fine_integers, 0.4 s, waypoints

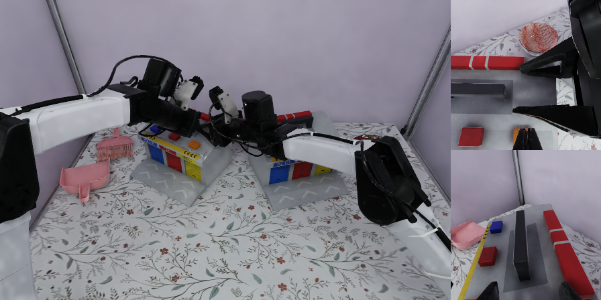R 525 108 168, 54 81 -24, 82 -57 -7, 50. L 473 139 203, 64 -38 -67, -52 -86 0, 0. Camera -173 39 657, 77 2 -64, 2 -100 -1
52461,10833,16759,-18722,-9091,-14065,4954,47326,13874,20281,25877,-7245,11543,0

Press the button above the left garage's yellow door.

53849,-542,23287,-20387,-10579,-14596,8054,46005,15008,12138,27630,-7489,8525,0
